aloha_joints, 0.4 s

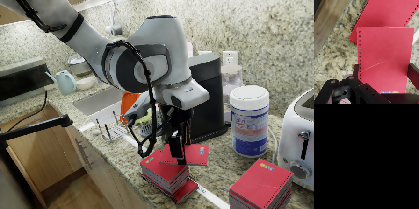R joints 14 25 -12 -121 7 145 50, 576 17 128, -1 0 -100, 81 59 -1, 76. Camera 302 -333 498, 48 76 -43, 77 -60 -20
[0.247, 0.428, -0.216, -2.114, 0.123, 2.524, 0.871, 0.86]

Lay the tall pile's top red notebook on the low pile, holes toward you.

[0.370, 0.386, -0.249, -2.216, 0.143, 2.577, 1.225, 0.41]
